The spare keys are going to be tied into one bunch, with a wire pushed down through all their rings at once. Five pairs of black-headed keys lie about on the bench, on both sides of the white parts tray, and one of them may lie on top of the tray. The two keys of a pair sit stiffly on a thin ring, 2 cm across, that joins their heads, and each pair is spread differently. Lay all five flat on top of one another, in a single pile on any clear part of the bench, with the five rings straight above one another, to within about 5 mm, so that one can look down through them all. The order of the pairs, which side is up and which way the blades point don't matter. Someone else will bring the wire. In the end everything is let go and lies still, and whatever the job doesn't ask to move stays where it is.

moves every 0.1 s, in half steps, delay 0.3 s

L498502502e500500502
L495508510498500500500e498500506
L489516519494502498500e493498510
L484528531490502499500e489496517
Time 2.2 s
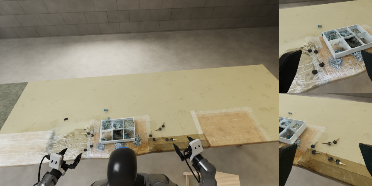C550 R548684328457529585590505544082e560698261 L413688316529530591596498471082e410701248

L481540539486504499500e486496523
L479552545484504501500e484496527
L478564549480506505500e484494529
L480576549475508508500e484494533
L481586545471508512500e483492535
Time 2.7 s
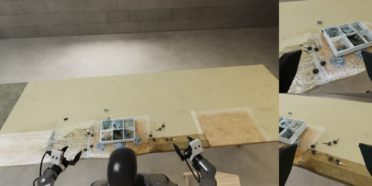C550 R548684328457529585590505544082e560698261 L410693321531535589595494469082e409701251

L483594539469510516500e485492535
L486598531469512518500e488492533
L486598523468514522500e490492533
L487594513468516524500e492492531
L490586505470516524500e492492529
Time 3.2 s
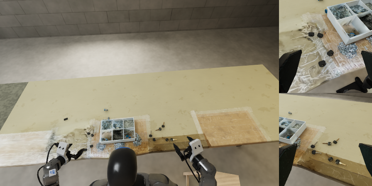C550 R548684328457529585590505544082e560698261 L406711331533554577593493465082e406699258

L490576497472516522500e494492524
L490562495476514520500e497494520
L492544495483512517500e497494516
L496524498491510511500e497496510
L498508502498506506500e500498506
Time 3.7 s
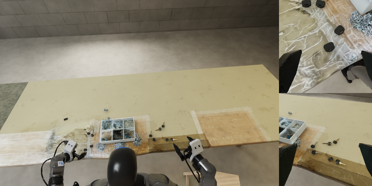C550 R548684328457529585590505544082e560698261 L404731332531575558590496456082e404698264

L500496506502504504500
L500492506
L501490508504504504500
L501490508
L502490506
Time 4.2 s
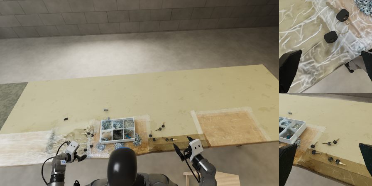C550 R548684328457529585590505544082e560698261 L403737330530581551588497453082e403698266

L502492504
L500494504
hold
hold
hold
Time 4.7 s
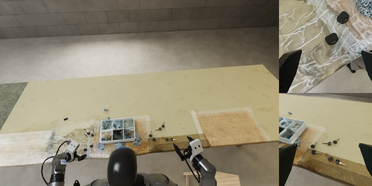C550 R548684328457529585590505544082e560698261 L403736331529580552588499452082e403698266

hold
Le500530504
Le501550510
L498510494
L499518488490498501500
L501510492
L504502500
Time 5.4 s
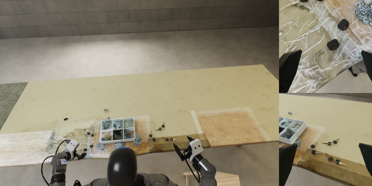C550 R548684328457529585590505544082e560698261 L403734332529578555588501452082e403702267

hold
hold
hold
hold
hold
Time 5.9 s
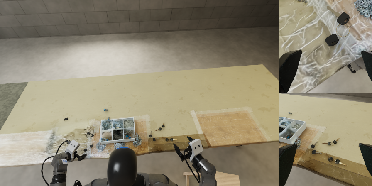C550 R548684328457529585590505544082e560698261 L403736331529580552588499452082e403703267

hold
L504504506500500500460
L509508513500500500460
L513514517500500500468
L515514517500500498487
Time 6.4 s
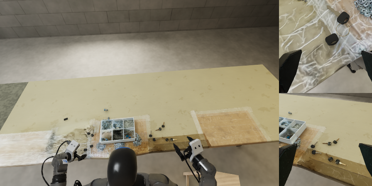C550 R548684328457529585590505544082e560698261 L403736331529580552588499452075e403704267

L513514515
L507510509
L504512506
L504512506
L505512508
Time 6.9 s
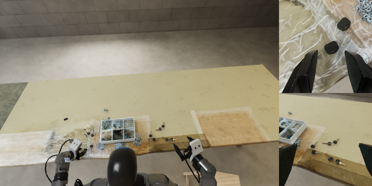C550 R548684328457529585590505544082e560698261 L405738334529580553588499452037e403705269

L504508504
L502508502
L502508502
L500508502
L500504502
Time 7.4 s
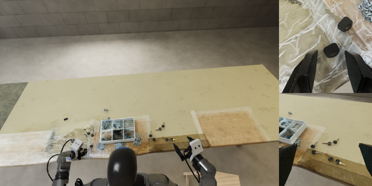C550 R548684328457529585590505544082e560698261 L405741335529580552588499452037e403705270

hold
hold
hold
L500504498
L500504498
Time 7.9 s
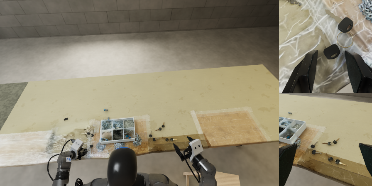C550 R548684328457529585590505544082e560698261 L406741336529580553588500452036e403706270

hold
L500504498498498500464
L500502498498498500464
L502502496498500498478
L502502496498500500480
L504502496498500500480
L502502496498500498480
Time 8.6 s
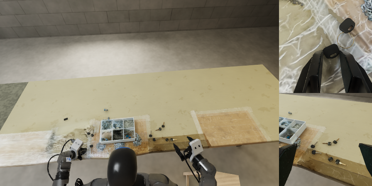C550 R548684328457529585590505544082e560698261 L405741336528580553588501453021e403706270

L502488496
L502474496
L500446500504502498490
L499418508512504499490
L519412519518506497490
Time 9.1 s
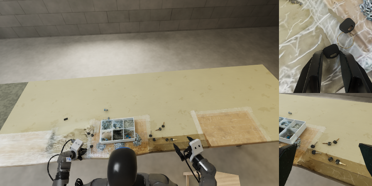C550 R548684328457529585590505544082e560698261 L406741335529580552588499453021e403705270

L536420527518506495490
L560442536518506495490
L569462541516504497490
L577482538512506497490
L578494536508506497490
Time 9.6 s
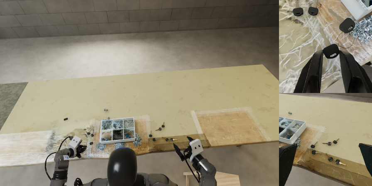C550 R548684328457529585590505544082e560698261 L410729337534576556587497451021e403702272

L578500534508506497490
L578504534508504497490
L580506532506504496490
L580504532504504496490
L578506528502504498490
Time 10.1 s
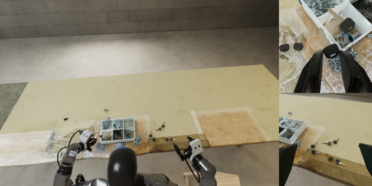C550 R548684328457529585590505544082e560698261 L426724346539568562585499448021e403704280

L578508526502504498490
L578506526e518502555
L578502526502504500490e522496556
L578500526
L578500528500502500490
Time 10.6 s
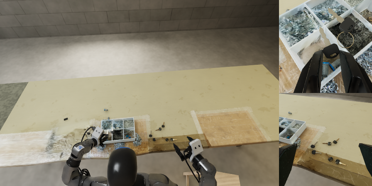C550 R548684328457529585590505544082e560698261 L444725353543564564584499445021e406709293

L578498528500502502490
L576496530500502502490
L576496530498502502490
L574496531498502502490
L576494534498500504490
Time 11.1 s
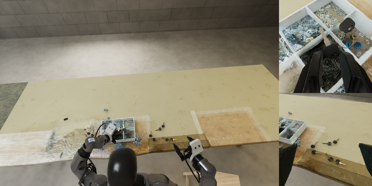C550 R548684328457529585590505544082e560698261 L462725358545564562581499442021e414709306

L574492535498500506490
L572490535498500506490
L570492537496500506490
L569492541497498508490
L571492543497498508490e588472530
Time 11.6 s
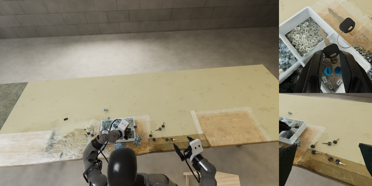C550 R548684328457529585590505544082e560698261 L480726364546568557579498438021e427708318

L567500543497498510490e589470520
L565506541495500510490
L534498535502496506490
L516516527502498506490
L511524519502500506490
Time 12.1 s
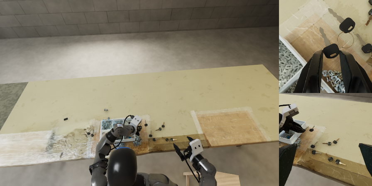C550 R548684328457529585590505544082e560698261 L497729369545575549577497436021e444704325

L515530517502500506490
L511510515506500504490
L505502514506500502490
L503504510506502502490
L505506510506502502490
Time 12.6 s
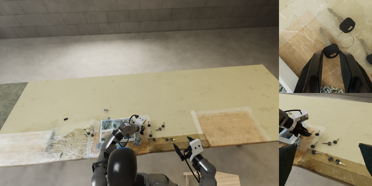C550 R548684328457529585590505544082e560698261 L501737372541579545577496436021e452701326

L505502510506502502490
L505500510506502502490
L503500508506502502490
L503500508506502504490
L502506506504502504490
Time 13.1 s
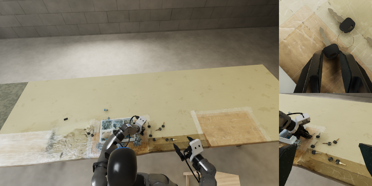C550 R548684328457529585590505544082e560698261 L501741372540581544577497436021e453702325

L500506504502500506490
L500504500
L498504500
L498504500
L498504500
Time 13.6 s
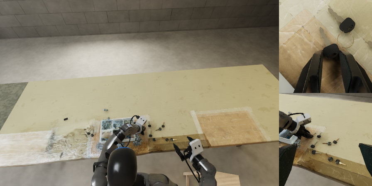C550 R548684328457529585590505544082e560698261 L502741374541580545576497436021e454702325

L498504498
L498504500
L498504498
L496504500
L498504498
